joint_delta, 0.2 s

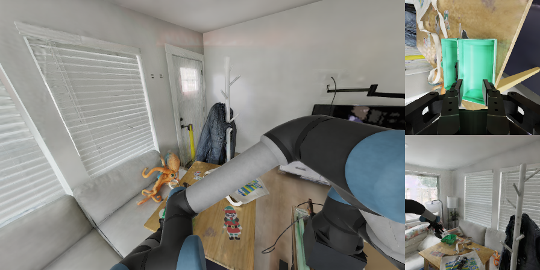R joints -142 -49 80 -109 -138 196, 567 379 101, 34 -67 -66, -30 58 -75, 27. Camera 269 569 617, 50 -79 -36, -86 -51 -6

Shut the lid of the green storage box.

R507517494503491515500
